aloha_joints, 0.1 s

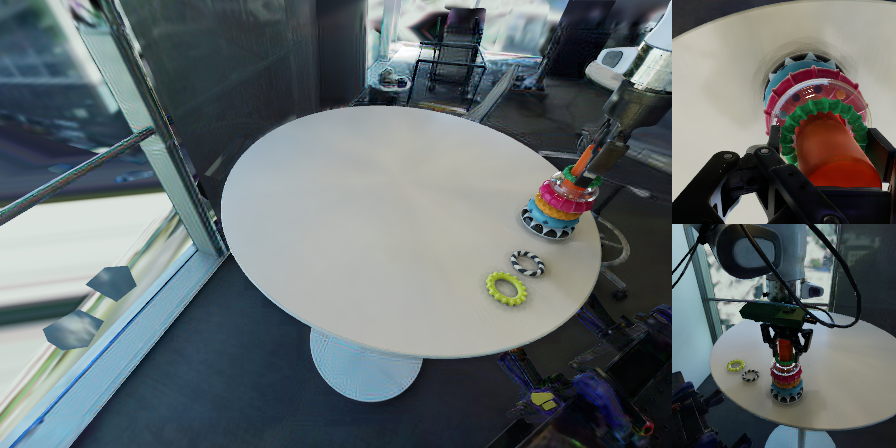R joints -3 -4 -15 -143 -1 140 -41, 445 -136 139, 1 0 -100, -44 90 -1, 64. Camera 279 502 464, 61 -34 -72, -48 -88 1
[-0.047, -0.065, -0.255, -2.496, -0.017, 2.445, -0.716, 0.73]

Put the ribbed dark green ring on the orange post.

[-0.045, -0.065, -0.257, -2.496, -0.017, 2.445, -0.716, 0.35]
